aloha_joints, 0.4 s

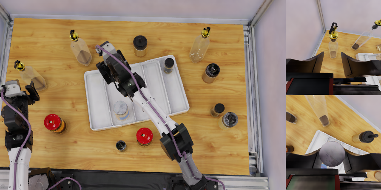R joints 38 124 115 -32 1 0, 460 50 173, 60 45 -66, 61 -79 1, 60. L joints 12 59 39 8 -1 -1, 360 381 238, 96 21 -21, 21 -98 1, 65. Camera 17 -92 1465, 25 1 -97, 3 -100 0
[0.210, 1.029, 0.682, 0.144, -0.009, -0.012, 0.71, 0.668, 2.167, 2.009, -0.561, 0.011, 0.004, 0.66]

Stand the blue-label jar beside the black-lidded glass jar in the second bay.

[0.198, 1.255, 0.787, 0.307, -0.029, -0.019, 0.71, 0.675, 2.172, 1.792, -0.356, 0.007, 0.001, 0.51]
